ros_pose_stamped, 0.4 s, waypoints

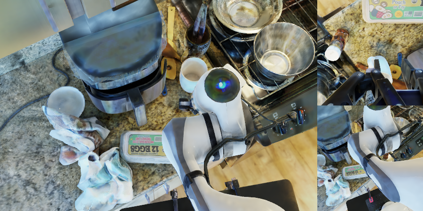R 391 -5 256, 19 -3 -98, 22 97 1, 38. Camera 78 173 1284, 32 -6 -95, -18 -98 0
pose: {position: {x: 0.3912, y: -0.0054, z: 0.2559}, orientation: {x: 0.113, y: 0.989, z: -0.004, w: 0.097}}
gripper: {position: 0.0376}

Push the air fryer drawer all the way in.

pose: {position: {x: 0.3853, y: 0.0642, z: 0.2182}, orientation: {x: 0.131, y: 0.985, z: 0.021, w: 0.114}}
gripper: {position: 0.0246}
